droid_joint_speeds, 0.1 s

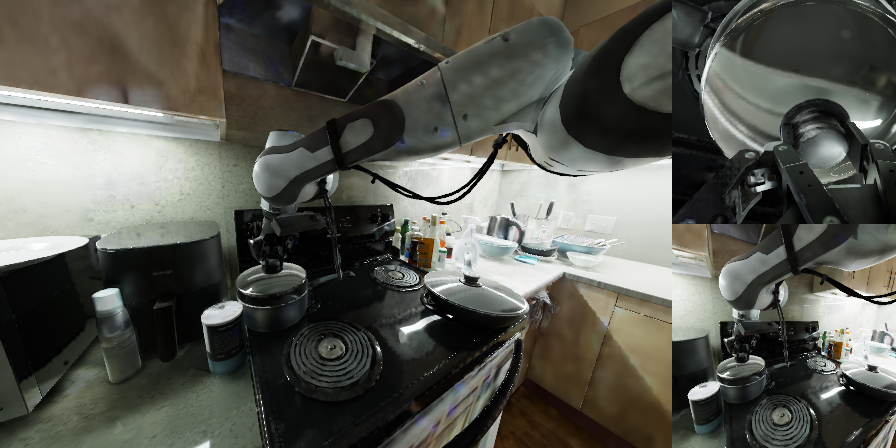R joints 26 41 6 -69 -7 125 11, 706 401 150, 22 10 -97, -39 92 0, 42. Camera 164 464 377, 89 -42 -20, -42 -91 2

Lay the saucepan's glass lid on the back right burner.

[0.00, 0.00, 0.00, -0.01, 0.00, 0.01, 0.00, 0.98]
